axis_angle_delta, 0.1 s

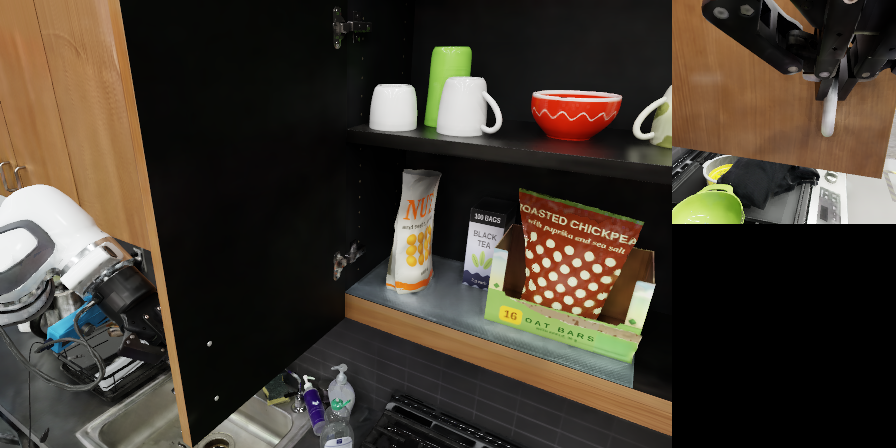R 263 19 600, 20 -74 -65, -97 -26 0, 11. Camera -44 -469 1034, 75 55 -37, 59 -81 0

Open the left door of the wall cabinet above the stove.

position: 0.3 -0.3 -0.1; rotation: -0.23 -0.07 -0.97 3.1; gripper: 0.0
